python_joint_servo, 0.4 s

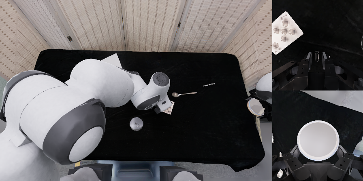R joints -15 -7 -25 -142 -5 135 -9, 358 -542 205, 0 0 -100, -95 -32 0, 81. L joints -17 30 -20 -128 22 154 46, 414 -92 22, -1 0 -100, -57 82 0, 23. Camera 133 -9 861, 41 2 -91, 4 -100 -1
right.servo_j([-0.260, -0.123, -0.430, -2.476, -0.080, 2.360, -0.160])
right.gripper.move(0.081)
left.servo_j([-0.304, 0.517, -0.350, -2.228, 0.380, 2.685, 0.802])
left.gripper.move(0.023)

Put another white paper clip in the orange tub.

right.gripper.move(0.042)
left.servo_j([-0.329, 0.540, -0.325, -2.223, 0.402, 2.713, 0.765])
